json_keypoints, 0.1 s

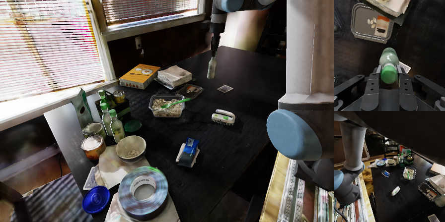R 552 -409 239, -1 1 -100, 21 -98 -1, 23. Camera 191 499 542, 50 -63 -60, -80 -60 -4
{"arm": {"points": [552.9, -410.4, 359.5, 547.5, -387.8, 239.8, 556.6, -430.2, 239.2]}}

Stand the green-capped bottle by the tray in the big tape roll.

{"arm": {"points": [535.4, -309.1, 398.7, 531.6, -299.2, 278.7, 538.6, -318.0, 278.6]}}
